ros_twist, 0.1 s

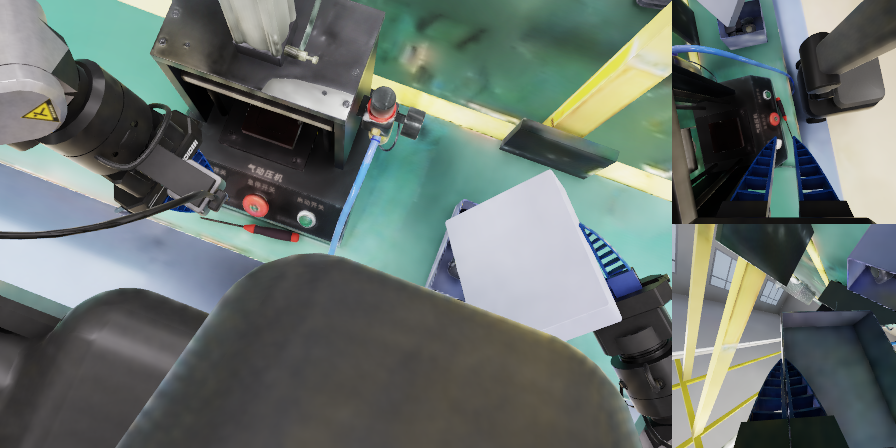R 321 -247 202, 66 74 10, -61 61 -50, 2. L 200 212 220, -7 -41 -91, -99 17 0, 23. Camera 121 7 916, 14 5 -99, 35 -94 0

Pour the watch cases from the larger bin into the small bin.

right_twist: {linear: {x: -0.006, y: -0.032, z: -0.011}, angular: {x: 0.16, y: -0.10, z: -0.03}}
right_gripper: {position: 0.000}
left_twist: {linear: {x: 0.000, y: 0.000, z: 0.000}, angular: {x: 0.00, y: 0.00, z: 0.00}}
left_gripper: {position: 0.024}
